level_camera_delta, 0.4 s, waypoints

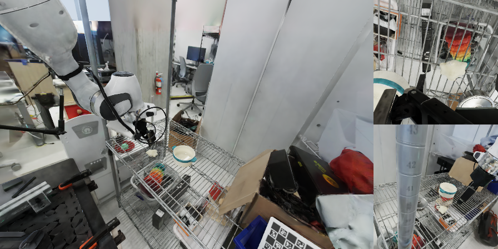R -159 446 556, 12 98 17, -89 3 46, 88. Camera 587, 6 49 87, 99 -12 0

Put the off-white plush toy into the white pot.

R528621570507499500500
